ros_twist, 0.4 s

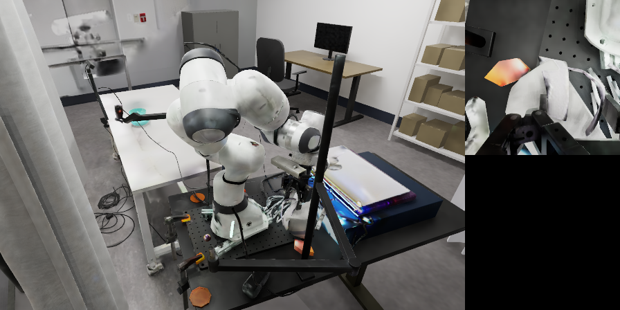R -71 -226 138, -13 21 -97, 97 23 -8, 60. Camera -766 255 836, 81 -28 -51, -33 -94 0

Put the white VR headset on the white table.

twist: {linear: {x: 0.000, y: -0.001, z: 0.002}, angular: {x: 0.00, y: 0.00, z: 0.00}}
gripper: {position: 0.021}
